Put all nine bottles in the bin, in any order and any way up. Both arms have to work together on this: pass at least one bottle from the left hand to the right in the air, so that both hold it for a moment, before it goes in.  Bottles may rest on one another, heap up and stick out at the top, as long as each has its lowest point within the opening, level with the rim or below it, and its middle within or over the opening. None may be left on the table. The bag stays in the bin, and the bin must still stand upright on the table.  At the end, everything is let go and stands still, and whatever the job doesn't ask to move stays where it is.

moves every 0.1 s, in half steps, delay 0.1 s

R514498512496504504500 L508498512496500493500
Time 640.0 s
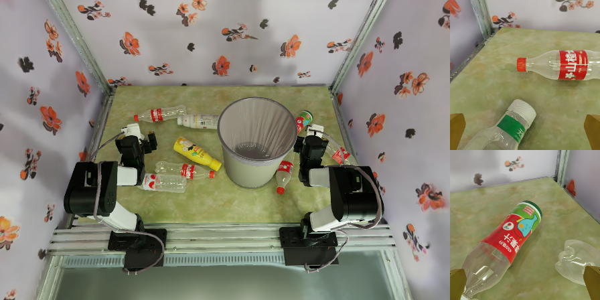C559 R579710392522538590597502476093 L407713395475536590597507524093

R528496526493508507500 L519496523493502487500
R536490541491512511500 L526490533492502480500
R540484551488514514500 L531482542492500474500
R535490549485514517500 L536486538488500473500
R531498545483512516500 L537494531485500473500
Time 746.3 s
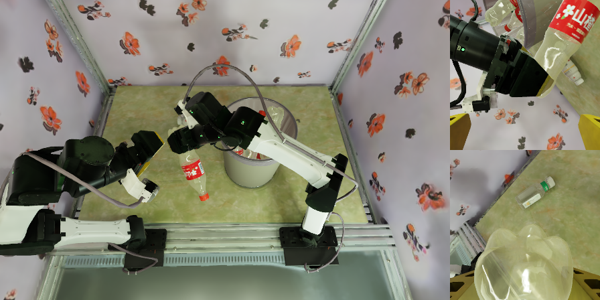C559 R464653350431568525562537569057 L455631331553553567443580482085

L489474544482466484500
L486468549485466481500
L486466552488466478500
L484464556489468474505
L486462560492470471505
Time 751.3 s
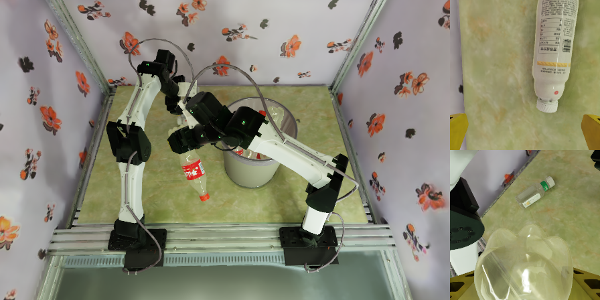C559 R464653350431568525562537569057 L456696426529590531499533406089

L532590478471510492500
L528574477473508492500
L523560475476508492500
L522548477480508491500
L520540478482508492500
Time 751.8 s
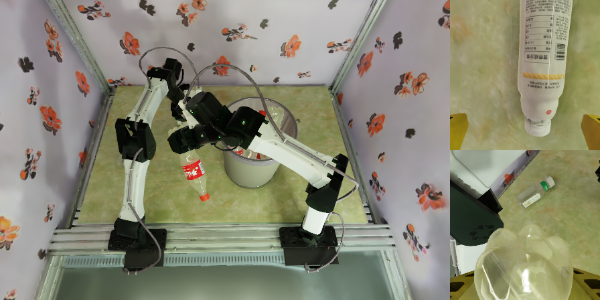C559 R464653350431568525562537569057 L459708426529593523497525403089

L519538476482508492500
L521544475480508494500
L519546474479508492500
L519542474480508491500
L516534474482508492500
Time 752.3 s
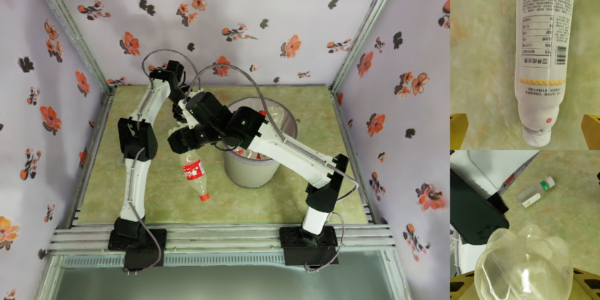C559 R464653350431568525562537569057 L460712426529593521496523403089

L516528474485506492500
L515528472483506494500
L515528472482506492500
L512528469480506494500
L512528469480506494500
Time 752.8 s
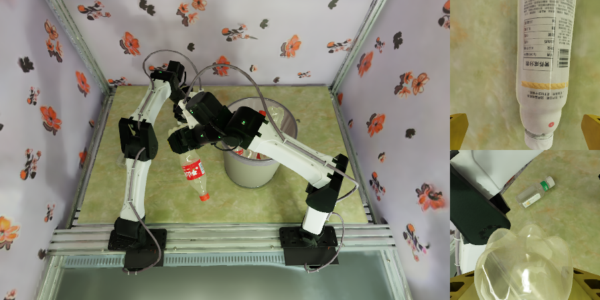C559 R464653350431568525562537569057 L461712427530593521496524403089

L509524472483506494500
L506516475487504495500
L502506482492502497500
L500504486494500500500
L497504489
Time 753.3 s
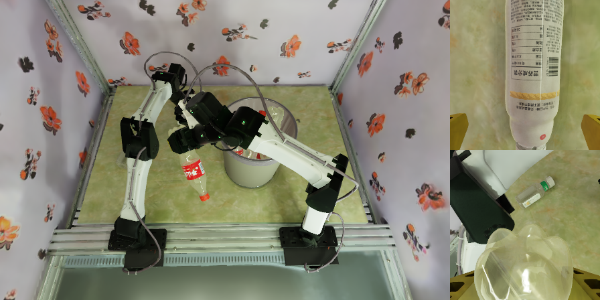C559 R464653350431568525562537569057 L463715425534593516494519402089

L497504491
L497502494
hold
L499492501
L498488504
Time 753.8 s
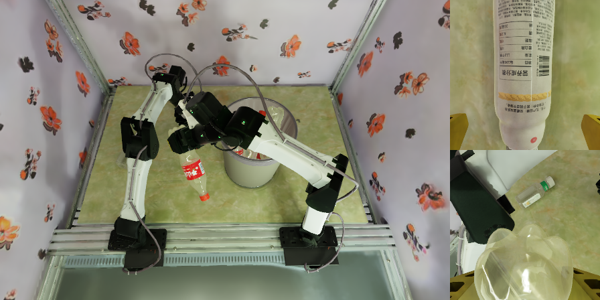C559 R464653350431568525562537569057 L462717423533593513494515401089

L500488506
L500488506
L498488504
R517478512503506503500 L500488506503502494500
R532454525505512509500 L500488506502504487500
R533450526505512509500 L501488507502504484500
R546438531507516513500 L504494507502506482500
R549436531508518512500 L501502510502504482500
R556438536508520512500 L500508511503504480500
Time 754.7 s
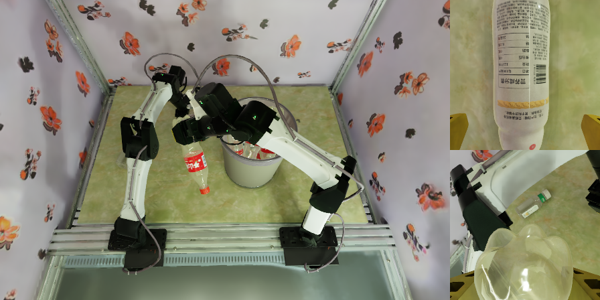C559 R469645354428562531563539567057 L464717422539592511493515401089

R542456529505516509500 L498508510502504484500
R543458528505518509500 L502512514506504486500
R546456531507520507500 L508514520507504487500
R554446537508522509500 L508526520506504486500
R544458530507518507500 L505518520506502489500
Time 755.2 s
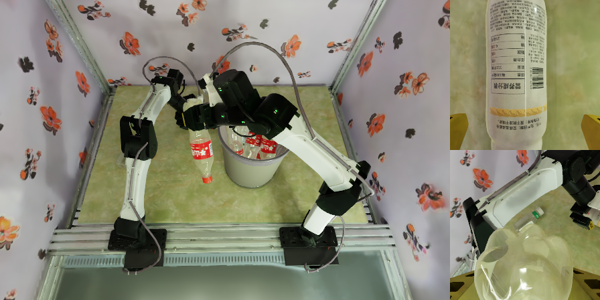C559 R477634359427555540566542563057 L465720422545589509492514401089

R550456527507520507500 L505526517505502490500
R554458528507520507500 L504534516503500492500
R563450537508524509500 L504542516502500493500
R549464531507520507500 L502536514
R552464528508522506500 L504532516
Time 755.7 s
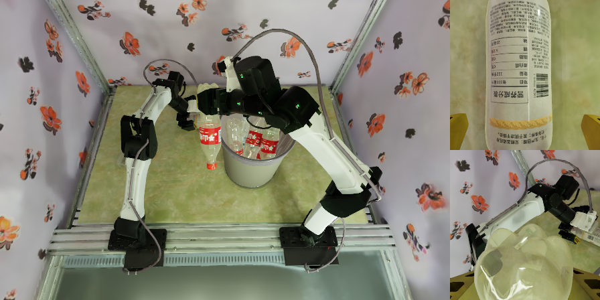C559 R487623364428547551569543557057 L466722423547587510492516402089

R556464530508522506500 L505540514
R567456539511528506500 L505548511
R553466533508522506500 L504548510
R557470531508524503500 L501552507
R563474534508526500500 L503556506494500497500
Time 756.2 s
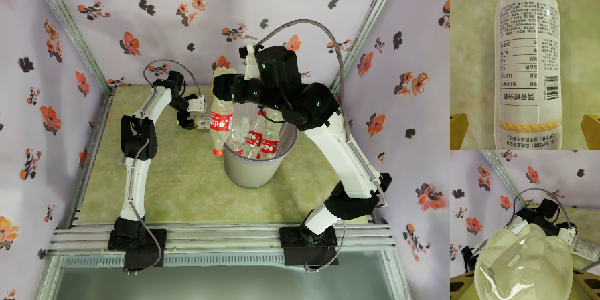C559 R497615369433539563574544552057 L467723425548587513492519402089

R572474542508530500500 L503558506494500497500
R582484546507534496500 L505560506494500497500
R586494548506536492500 L505560506494500497500
R561502536503528492500 L505556506494500497500
R554522537499526484500 L507554504494500497500
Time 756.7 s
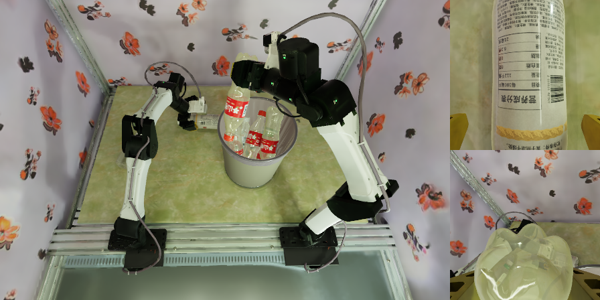C559 R510610376445536575581543539057 L467725426548587513492519402089

R555540541495526480500 L507552502494500497500
R557566545489528474500 L507550502494500497495
R551586548484528468500 L506548500493500498495
R534592539481522468500 L507544502493500498490
R523602536477518467500 L504542502494500497490
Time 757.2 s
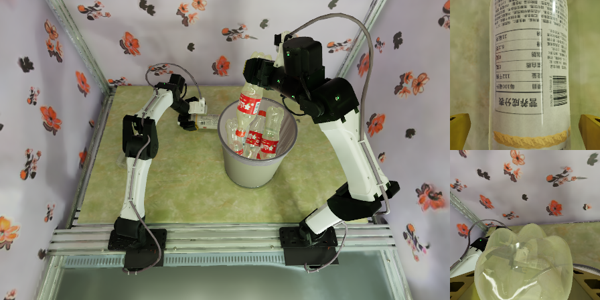C559 R519615382459542581589537526057 L467727426548587513492519402083

R515616536474516467500 L504540502494500497490
R509630538471514464500 L506536503494498497490
R502640537467512462500 L504534502494498497490
R496638531467510465500 L501522501496498498490
R497622523471508469500 L501506501499500499490
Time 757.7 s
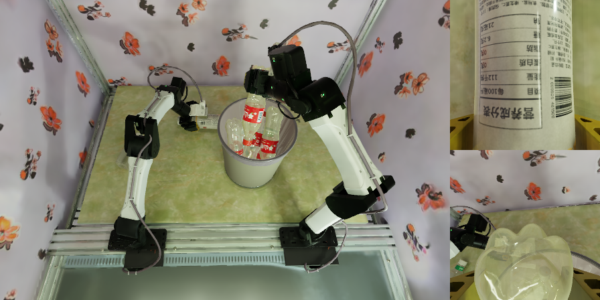C559 R521630385472556578595527515057 L468732426549587511492517402065

R497622517471508469500 L500500503500498500490
R494620514471508472500 L500500500500500500490
R493600513477506475500 L500500500500500500495
R491602511475506477500 L500500500500500500495
R493598510477506478500 L500500500500500500495
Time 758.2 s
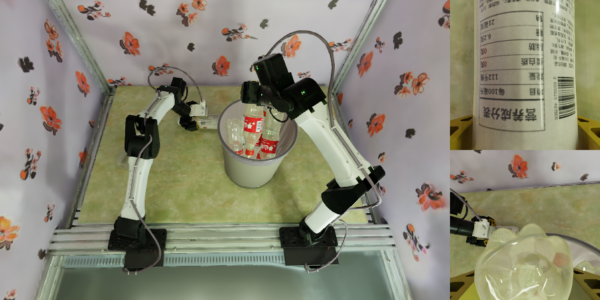C559 R520644387480568571598518510057 L468732426549586511492516402063

R496590507479506478500 L500500500500500500505
R496590507479506478500
R497584506481506480500
R497582506481506480500
R500580506482506481500
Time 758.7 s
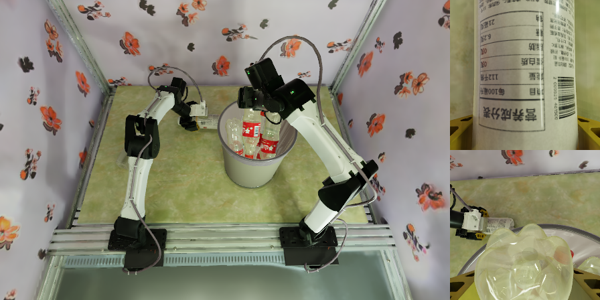C559 R519651388484573566599514508057 L468732426549586511492516402063

R501576504482506481500
R501574504484506480500
R501570504485506481500
R500572503485504481500
R501570501485504481500
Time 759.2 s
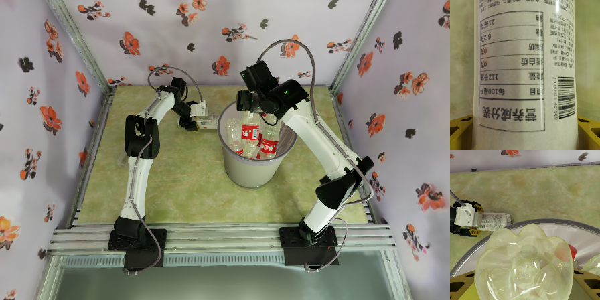C559 R518656388487576564599511507057 L468732426549586511492516402063

R503562503486504483516
R501556504488504484516
R503554503488504484510
R503554503488504484500
R503552503488504484500
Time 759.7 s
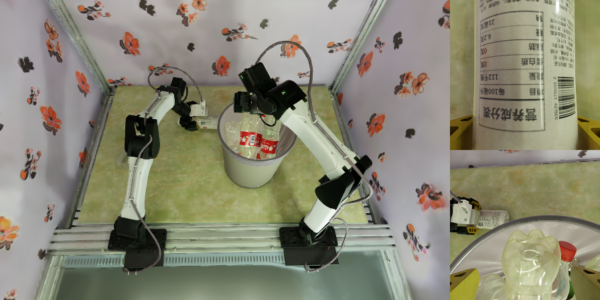C559 R518658388488577563599510506072 L468732426549586511492516402063

R504548502489504486500
R506532497493502490500
R506512497
R504498499
R501494499
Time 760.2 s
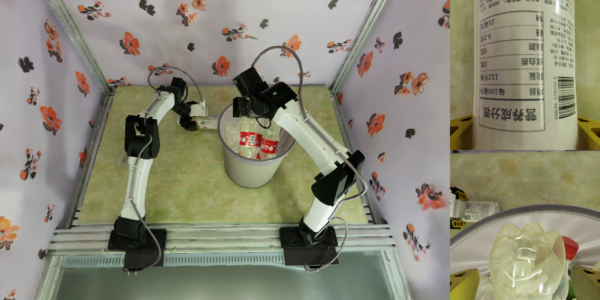C559 R518664389494581559600504505072 L468732426549586511492516402063

R501494499
R500494500
R500496500
R500496500
R500496500
R500496500
R500496500
R500496500
R500496500
R502482496 L500486500
R502468490 L500470500501498501500
R506450486 L504438502506494500500
R509440480 L508406503511490500500
R520450478 L514378503516488502500
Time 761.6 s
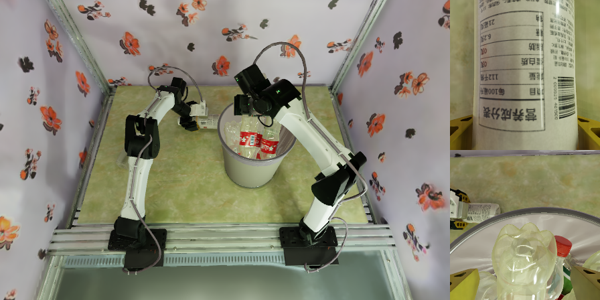C559 R519659388494580560600505505072 L468732426549586510494516401063

R532466475497498497500 L517350503521486502500
R526486481496498496500 L510360505523488503500
R533476480 L505354506525486504500
R530470482 L497382506521486505500
R546458476503496500500 L497380503523484503500
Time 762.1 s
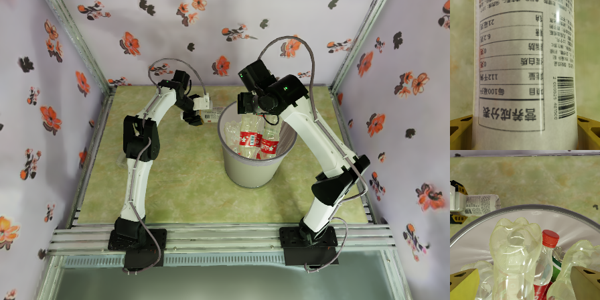C559 R522655385495581559600503505072 L473719426550585517499520402063

R558450468506494500500 L500370500524482502500
R568446461507492502500 L504356496527480502500
R553458466506492500500 L503370497525482504500
R551472463501490499508 L503370497527480502500
R548486463500488497508 L503374497528478501500
